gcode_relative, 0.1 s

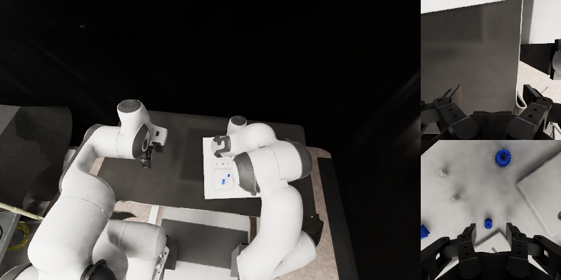R 523 -105 40, -1 0 -100, -45 -89 0, 44. L 327 250 316, -2 -1 -100, -100 0 2, 85. Camera -81 -23 1156, 53 4 -85, 10 -100 2

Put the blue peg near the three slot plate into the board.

T1 G91 G1 X-0.2 Y-0.5 Z-0.5 A0.0 B0.0 C0.0 S44.3
